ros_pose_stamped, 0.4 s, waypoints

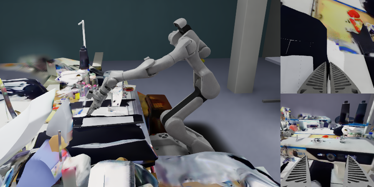R 345 -257 237, 93 0 -36, 0 -100 0, 119. L 734 35 27, 49 -30 -82, -10 -95 29, 8. Base. Camera 659 1861 847, -17 -92 -34, -98 18 0
right_pose: {position: {x: 0.3451, y: -0.2569, z: 0.2365}, orientation: {x: -0.824, y: -0.001, z: -0.567, w: 0.001}}
right_gripper: {position: 0.1186}
left_pose: {position: {x: 0.7342, y: 0.0353, z: 0.0274}, orientation: {x: 0.953, y: -0.011, z: 0.261, w: 0.153}}
left_gripper: {position: 0.0082}
base: {forward: 0.0000, left: 0.0000, turn_left: 0.000}

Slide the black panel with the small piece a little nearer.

right_pose: {position: {x: 0.3451, y: -0.2569, z: 0.2366}, orientation: {x: -0.824, y: -0.001, z: -0.567, w: 0.001}}
left_pose: {position: {x: 0.7320, y: 0.0277, z: 0.0287}, orientation: {x: 0.951, y: -0.005, z: 0.257, w: 0.172}}
left_gripper: {position: 0.0000}
base: {forward: 0.0000, left: 0.0001, turn_left: -0.001}
